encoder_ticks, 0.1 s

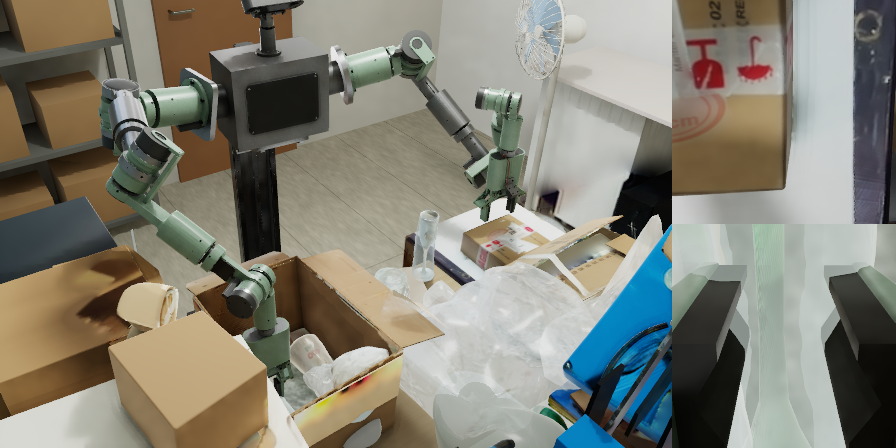R joints -2 68 -29 -56 114 56 -143, 569 -289 64, 2 0 -100, -8 100 0, 21. L joints 44 70 -82 -111 -55 142 -54, 405 459 212, -1 1 -100, 0 -100 -1, 75. Camera 1492 -620 1188, -73 39 -56, 47 88 0
2024,2825,1723,1406,3343,2688,424,21,2549,2841,1119,791,1418,3665,1433,75

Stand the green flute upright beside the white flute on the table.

2010,2833,1722,1417,3338,2678,421,22,2549,2841,1119,791,1418,3665,1433,75
